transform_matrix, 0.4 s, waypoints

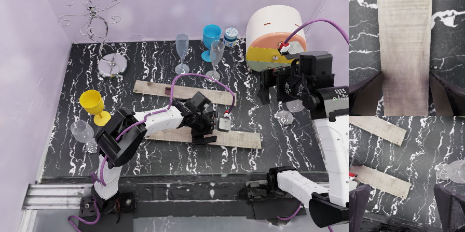R 243 -277 306, 74 12 -66, 16 -99 0, 91. L 230 -88 27, -10 -61 -78, -98 20 -3, 69. Camera -174 47 962, 47 -1 -88, -8 -100 -3
right matrix: 0.650 0.164 0.742 0.243 0.111 -0.986 0.121 -0.277 0.752 0.004 -0.659 0.306; gripper: 0.091
left matrix: -0.177 -0.979 -0.099 0.230 -0.764 0.200 -0.613 -0.088 0.620 -0.033 -0.784 0.027; gripper: 0.069

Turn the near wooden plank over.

left matrix: -0.158 -0.977 -0.140 0.219 -0.785 0.210 -0.583 -0.077 0.599 0.018 -0.801 0.016; gripper: 0.051
